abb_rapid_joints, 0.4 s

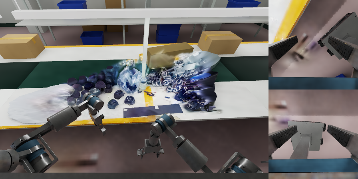R joints 127 -93 -131 -64 22 95 34, 330 -99 55, -1 0 -100, 7 -100 0, 93. L joints -121 -93 134 -56 -20 80 9, 509 243 64, 0 -1 -100, -72 -69 0, 92. Torso joints 193. Base. Camera 52 -1 933, 71 0 -70, 0 -100 0
T_ROB_R: MoveAbsJ [126.9,-93.1,-131.3,-64.1,21.7,95.0,34.0], vmax, fine, tool0;
T_ROB_R: g_MoveTo 92.6;
T_ROB_L: MoveAbsJ [-120.7,-92.6,134.1,-55.6,-19.6,80.3,9.0], vmax, fine, tool0;
T_ROB_L: g_MoveTo 92.3;
Set_torso [193.0];
Set_base [0.0,0.0,0.0];

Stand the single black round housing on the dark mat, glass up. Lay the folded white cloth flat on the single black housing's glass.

Set_base [17.8,-5.7,0.1];
